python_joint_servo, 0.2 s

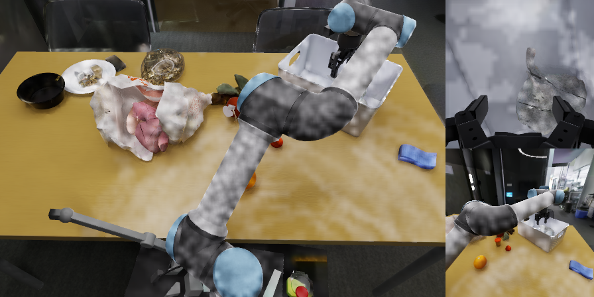R joints -208 -40 32 -80 -95 -74, 766 -281 145, -7 -7 -100, 72 -70 0, 75. Camera -214 -2 852, 61 10 -78, 16 -99 -1
arm.servo_j([-3.632, -0.698, 0.550, -1.397, -1.657, -1.289])
arm.gripper.move(0.075)

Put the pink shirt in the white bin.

arm.servo_j([-3.649, -0.699, 0.475, -1.337, -1.602, -1.307])
